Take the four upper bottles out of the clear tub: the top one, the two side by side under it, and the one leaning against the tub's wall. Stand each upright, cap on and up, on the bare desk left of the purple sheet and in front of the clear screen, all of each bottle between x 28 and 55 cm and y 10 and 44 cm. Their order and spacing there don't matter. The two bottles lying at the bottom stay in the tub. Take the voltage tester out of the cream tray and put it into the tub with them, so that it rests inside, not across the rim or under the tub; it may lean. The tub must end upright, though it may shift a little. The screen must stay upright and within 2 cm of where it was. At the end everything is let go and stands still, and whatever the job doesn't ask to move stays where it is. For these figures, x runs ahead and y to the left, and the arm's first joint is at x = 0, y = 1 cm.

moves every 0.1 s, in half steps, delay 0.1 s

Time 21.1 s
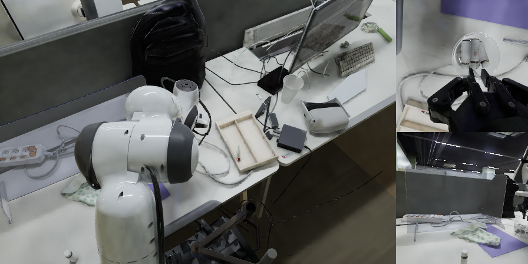C553 R480747415492600498432496573023e470610324

R501536507
R499542511
R500542513497500500500
R498542514
R498534514
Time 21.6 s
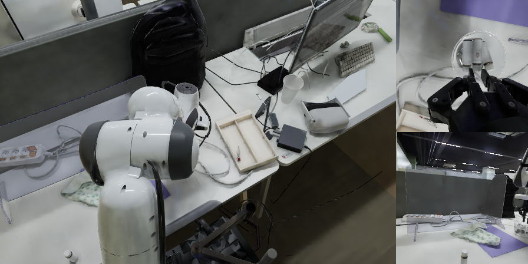C553 R480753415492600495432498573023e470613327

R497526512500502500500
R497514512
R496506511
R496502508
R495502507
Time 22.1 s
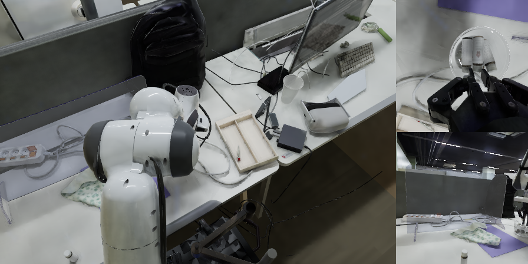C553 R481756416492599494432499573023e470616330

R497506505
R495512504
R495516504
R495520504
R497522505
R498524507
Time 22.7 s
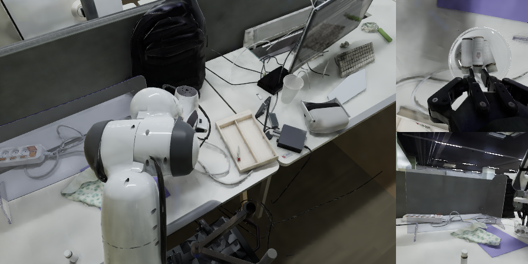C553 R480758416492599493432500573023e470617331

R499520508
R497518510
R497512510
R498510507
R498508507
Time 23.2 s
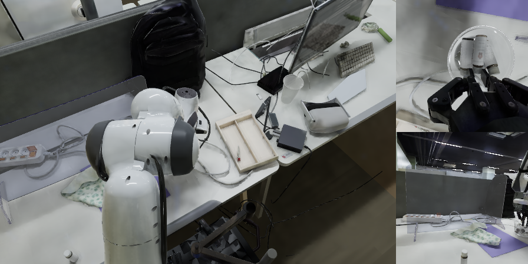C553 R480760416492599493432500573023e470619332

R498508507
R498508507
R498508507
R498506504
R498504501
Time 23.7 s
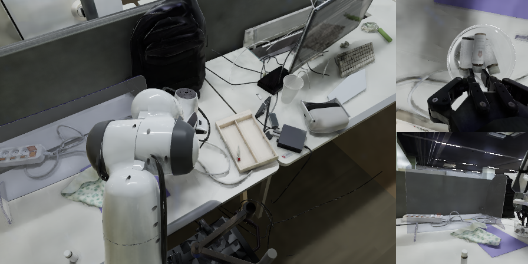C553 R480761417492600494432499573023e470619332

hold
hold
hold
R498498497
R498498497
